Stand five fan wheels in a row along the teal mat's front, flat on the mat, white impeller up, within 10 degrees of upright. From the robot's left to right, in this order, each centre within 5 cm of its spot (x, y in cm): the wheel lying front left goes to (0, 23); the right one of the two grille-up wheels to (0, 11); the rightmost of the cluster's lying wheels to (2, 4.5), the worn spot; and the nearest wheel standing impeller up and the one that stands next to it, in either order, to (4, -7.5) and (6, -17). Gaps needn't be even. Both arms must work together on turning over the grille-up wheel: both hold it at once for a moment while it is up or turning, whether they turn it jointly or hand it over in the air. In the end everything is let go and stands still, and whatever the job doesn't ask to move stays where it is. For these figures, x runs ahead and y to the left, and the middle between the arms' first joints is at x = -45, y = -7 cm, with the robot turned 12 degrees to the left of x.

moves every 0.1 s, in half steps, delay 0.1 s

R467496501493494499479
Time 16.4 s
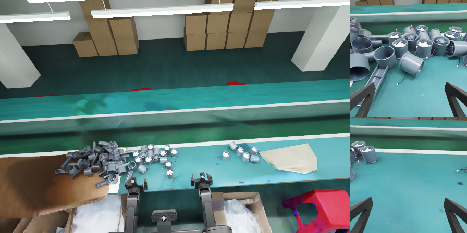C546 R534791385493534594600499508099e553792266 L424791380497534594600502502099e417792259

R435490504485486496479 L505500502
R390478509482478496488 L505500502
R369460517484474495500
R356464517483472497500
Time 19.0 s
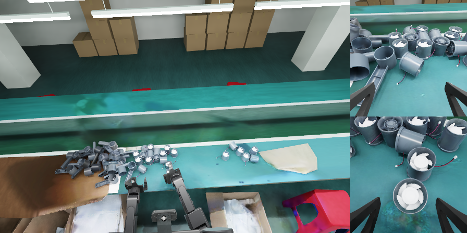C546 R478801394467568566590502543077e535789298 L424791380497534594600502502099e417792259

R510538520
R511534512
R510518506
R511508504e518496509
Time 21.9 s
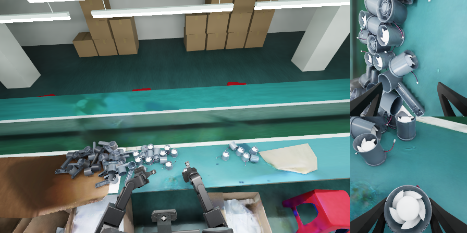C546 R513799394471568567592500539053e563785296 L432792389493578562530561427078e387771301

R580528484 L504508521476528546500
R557534489500506500490 L508510521477528543500
R522538491 L509510522477528543500
R507542487494502501490 L516512519475528544500
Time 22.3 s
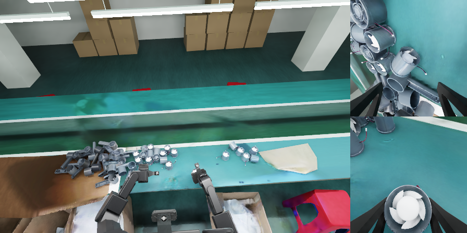C546 R527801393473567570593499537053e572783290 L432793392478583551495552414078e388762316

R504534491494502501490 L515512521477528543500
R501526493 L514514520477528543500e516408588
R500522491 L507516519476526541500e513396588
R500518491 L485508528482526549500
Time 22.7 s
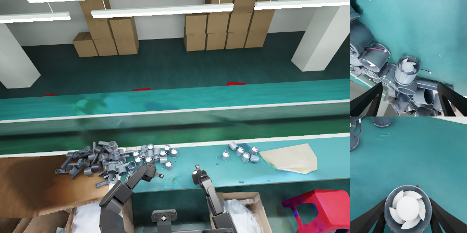C546 R528805393473567569593500536053e573783289 L438795394465583544463531412078e394752330

R498514492 L477522521485512532500
R498512492 L491530513489508519500
R498514492 L500522504493506508500e514476520
R498514492 L499508503e503476514
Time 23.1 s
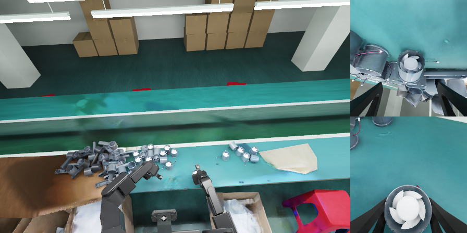C546 R528805393473567569593500536053e573783289 L434797398454578542450516415078e398743338

R499510494 L493492508
R498506496 L496496504
L495500503
L496500502
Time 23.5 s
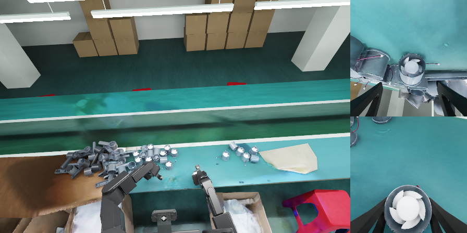C546 R528806392474568568593500536053e573783288 L436799398454579541448514416078e399740340

hold
hold
hold
R502502499500500500525 L490512507
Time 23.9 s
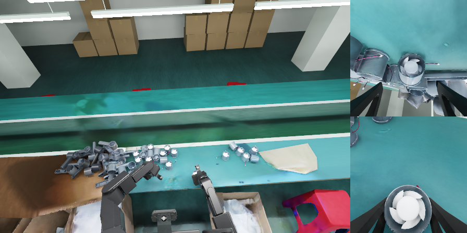C546 R528806392473568568593501536053e573783288 L435799398454579541449514415078e399740340

R502502499500500500525 L482526513
R503482492500500500519 L475538517
R506460486 L471546519e505482511
R490436489 L471540517e506480512
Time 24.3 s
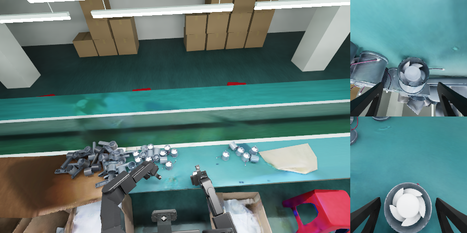C546 R528807391473570566593501536076e573783288 L432804401455579541449515415078e399740341

R472422498507498501500 L467530519501502506500
R435430517507496501500 L479524513
R405440534510494502500 L485520505
R370444548511492504500 L493510504
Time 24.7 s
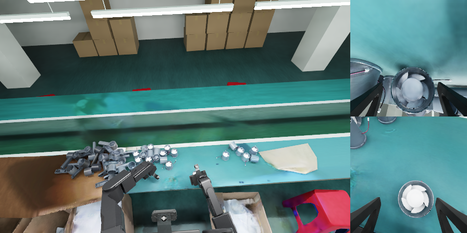C546 R523799389474571565593501536076e571783290 L428810404454579541449515415078e400737342

R371460547506494504500 L494504501
R378476546504494503500
R380482547503494501500
R387490546
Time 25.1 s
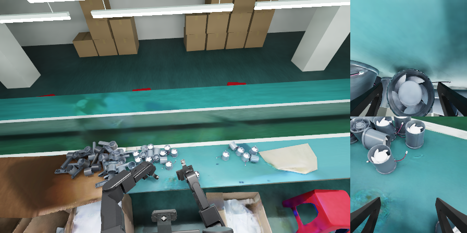C546 R500794397471569566592501540076e555785302 L427811404454579541449514415078e400737343

R393494545503494501500
R422504537
R452508533
R479502524
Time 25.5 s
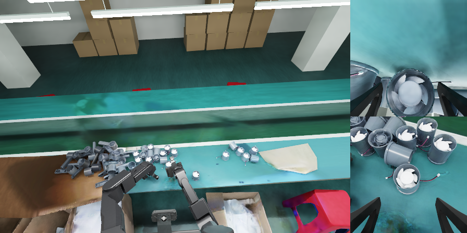C546 R483796403468569565590502543076e543784310 L426811404453578541449514415078e400737343

R488492515
R490482512
R490478512
R490478512
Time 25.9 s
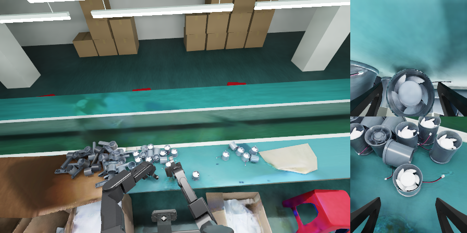C546 R482798404468570564590502543076e542784311 L426811404453578541449514415078e400737343

R490478512
R491484509
R496492504
hold
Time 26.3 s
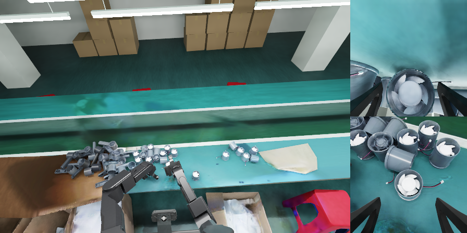C546 R481795405468569565590501543076e541783313 L426811404453578541449514415078e400737343

hold
R495510512 L502500499500500500463
R491522522 L502500499500500500463
R486538530 L502500499500500500477
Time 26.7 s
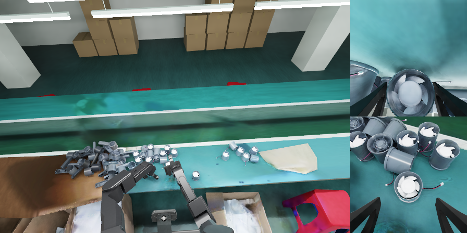C546 R480796406468568566591501543076e541783313 L426811404453578541449514415064e400737343

R487548531 L502500499500500500488
R487548527 L502500499500500500488
R490542521 L502502499500500500488
R493532513e505486522 L501482493499500498490
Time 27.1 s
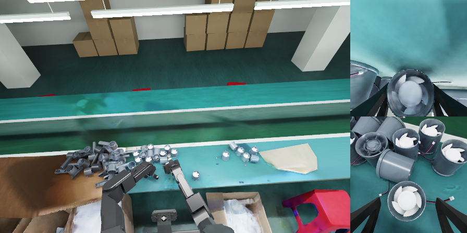C546 R477803413468568567591501542076e538780318 L426811404453578541449514415053e400737342

R494524510e506486521 L500464487499498494490
R501512506 L507456487500494478490
R513510504 L501456488497490468490
R514506502 L495468489495486460490
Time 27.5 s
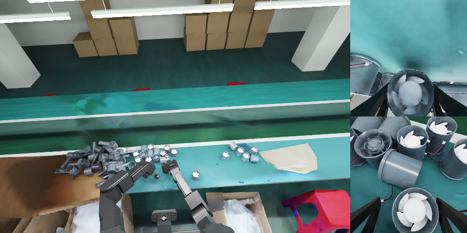C546 R474806414468568566590500543076e537779321 L428807402457582539451515414053e397737341

R514504502 L503478492496484453490
R514504502 L502484490497482450490
R513504503 L500488487494482449490
R512504501e518494509 L499496480493482450490
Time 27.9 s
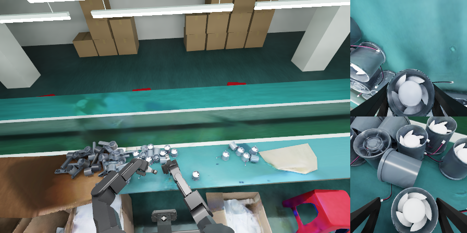C546 R474806414468568566590500543076e537779321 L429802400485594531470526408053e386735335

R507504501e516492510 L498496483494480452490
R505500502 L501496484493482450490
R498496501 L499496485493482450490
R496496500 L495498485491480451490
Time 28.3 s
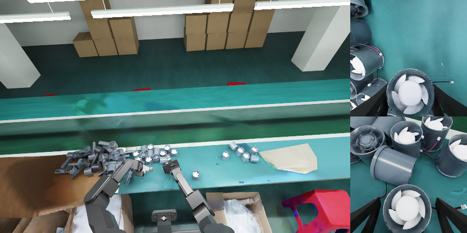C546 R476807414469569566590501543076e539778321 L430801397517595526492527404053e378737328

R496498500 L491502487492480453490
R496496500 L486506489490478454490
R495498498 L485508488489476452490
R496500497 L483508488489476452490
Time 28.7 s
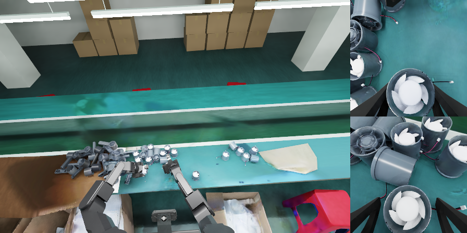C546 R476807415469568566590500543076e539778322 L432799395547585524512521403053e373740321

Re509492509 L484510486489478452490
Re510492511 L483516488489478456490
R506500504 L484520490490480458490
R511500504 L485528492491484469490
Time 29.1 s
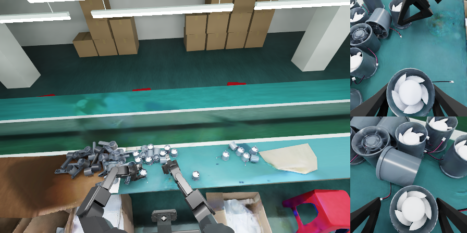C546 R475807414468569565590501543076e540777323 L432800392571565527529508405053e371745315

R504500500 L484536495492488479490
L492532497497492490490
L491532500
L504522498
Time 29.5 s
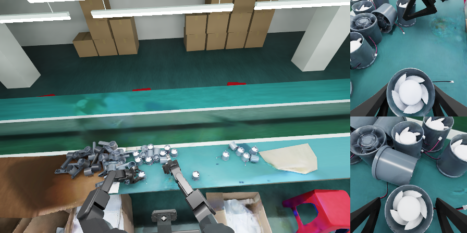C546 R476807414469569566590501543076e540777323 L429805391576558530536502407053e371748313

L504516500
L502512499
L501510497
L501508497
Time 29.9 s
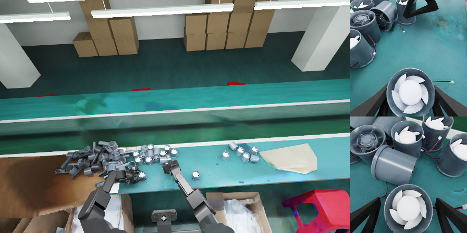C546 R476807414469569566590501543076e541777323 L429807392576557531536502407053e372748313

L503508496
L503508496
L503508496
L501506497
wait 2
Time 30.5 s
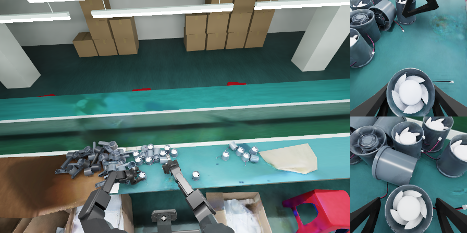C546 R476807414468569566590501543076e541777323 L429807391576557530536501407053e372749313

hold
R500502500500500500464 L500504500499500498526
R500502500500500500464 L500504500499500498526
R500502500500500500476 L492480497498500501519
R500500500500500500488 L483454493
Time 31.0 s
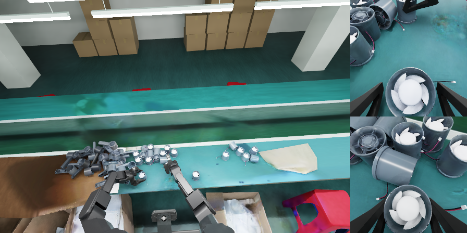C546 R476807414468568566590501543053e541777323 L429808392576557531537501407076e372749313

R500502500499500498488 L485428496506502504500
R500502500500500500488 L479416499506500508500
R509486487 L517422512509502522482
R517474471 L551432526513504534482
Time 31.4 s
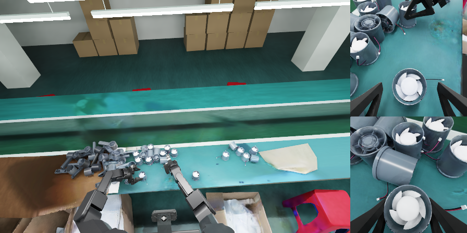C546 R476806414469569565590501543053e541777322 L426799391571563531539500408073e369746311

R540462451503502501490 L590432537514508538492
R554470430500504500490 L616440542515512544500
R577486421500506500490 L629456538514512545500
R590486425502506504490 L620466538513510547500
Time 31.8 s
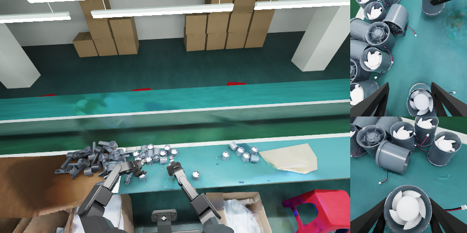C546 R484800405470569566591500541053e549780316 L437792399546582535538518409060e374744319

R591498432501508502490 L609478539511508548500
R584512435501508502490 L608482544511508548500
R551526450 L608494544511506548500
R531534464 L596508548509502549500e630482575
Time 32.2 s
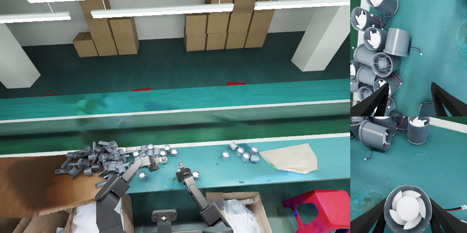C546 R501800394473568568593500537053e562783304 L457790407515590540526536410060e393743335

R513532482 L582522543506502546500
R507530487 L572530544504500543500
R506530490 L540530540503498532500
R505532488 L517528534502496521500
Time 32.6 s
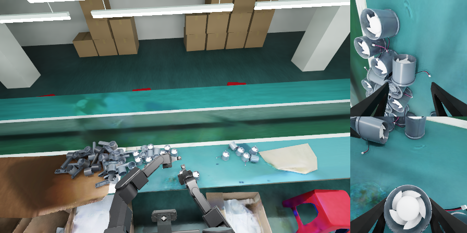C546 R503802392472566569593500537053e564784299 L475794414488589544512545412060e417741346

R507530487495502498490 L497516521504498512500
R505524488 L480504514501498506500
R504522489 L487494509
R504520489 L489492510
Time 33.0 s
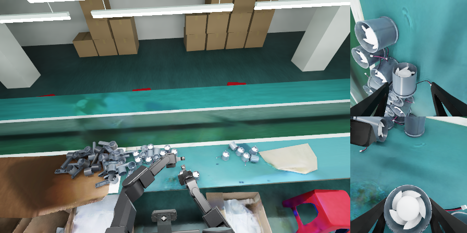C546 R503804392472567569593500537053e564784299 L478798417482588544510546412060e426739349

R504520489 L489490510
R503516492 L489490510
R501508497 L490492507
L493498504
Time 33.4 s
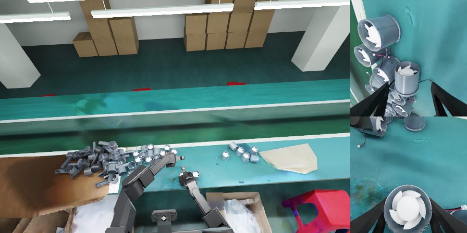C546 R503806391473568568593500537053e564784298 L477797417482588544510547412060e425738349

hold
hold
hold
hold
R502500499500500500525 L495514507
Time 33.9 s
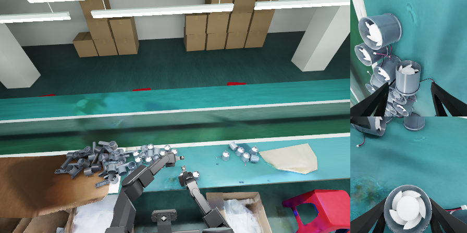C546 R504806391473568568593500537053e564784298 L476797418482588545510547412060e425738349

R502500499500500500525 L488526517
R503480492500500500519 L481540525
R504460485 L483546529
R503432480508494507500 L493542521
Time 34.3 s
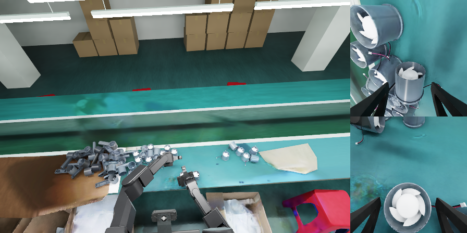C546 R504806390473570566593501536076e565784297 L472803422482588545510547412060e426737349

R511416481514488511500 L501536515
R521426480521480514500 L500524513
R520436483527474518500 L499516512
R527456482526472520500 L504506507
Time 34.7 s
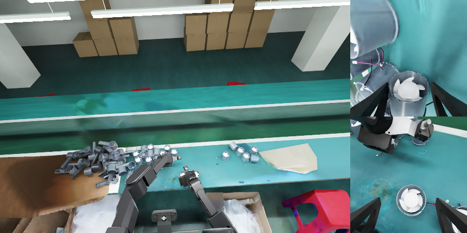C546 R505793386460560570588505547076e572782294 L470810425482588544510546412060e432736350

R528466484526470520500 L508500503
R527478486522476516500 L509498500
R527494491515480512500 L509498500
R516506496505490506500 L509498500
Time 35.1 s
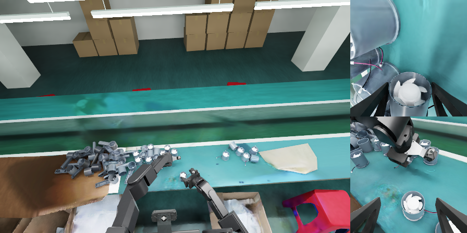C546 R507785383437538568575507565076e584776289 L470811425481588544511546412060e433736350

R517512503 L509498500
R504504500 L509498500
L508498498
L506498499
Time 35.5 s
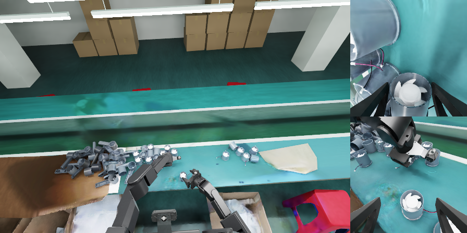C546 R509786383435536567574508567076e587775289 L471811425481588544510546412060e434736350

hold
hold
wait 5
L500500500500500500481
L500502500500500500481
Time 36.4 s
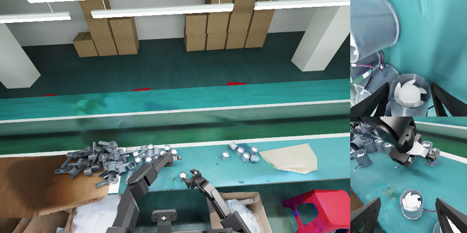C546 R509786383435537567574508567076e587775289 L471811425481588544510547412057e434736350

L500502500500498500488
L499500498500500500488
L510486488501500497488
L516472478501498493490
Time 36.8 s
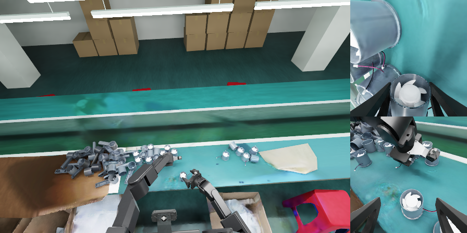C546 R509786383435537567574508567076e587775289 L472810425480587545510547412053e433736350

L533460468503504474490
L522462460503504462490
L507466456505502453490
L504468455506504445490
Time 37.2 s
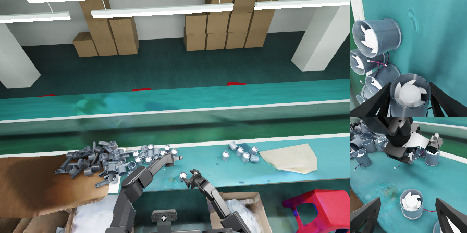C546 R509786383435537567574508567076e587775289 L476803420495588546517546413053e422741347

L508468453506504441490
L505470453504504442490
L502476452505504444490
L499480453506502445490
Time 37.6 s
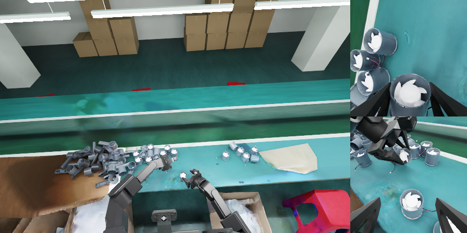C546 R509786383435537567574508567076e587775289 L478797411531581549532539414053e405750337

L497484454505500444490
L495488455505500444490
L493494454504502446490
L491498455502502447490
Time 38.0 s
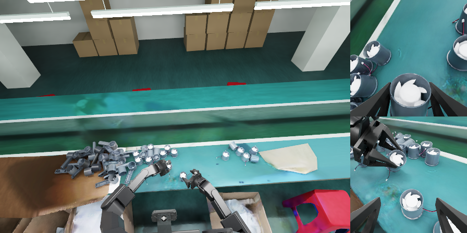C546 R509786383435537567574508567076e587775289 L479795403562560551544527415053e395759325

L490502458502500447490
L490506458502498447490e486544433
L490518458501500448490e496544439
L486528462500498451490
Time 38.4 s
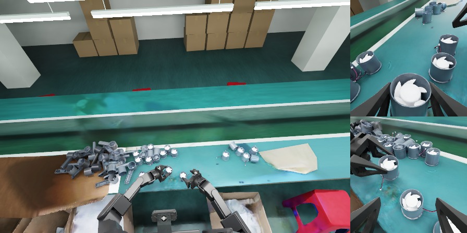C546 R509786383435537567574508567076e587775289 L480793394581529551550512414053e391766314

L481544480497496468490
L480550488496496479490
L489544496497496490490
L496538500
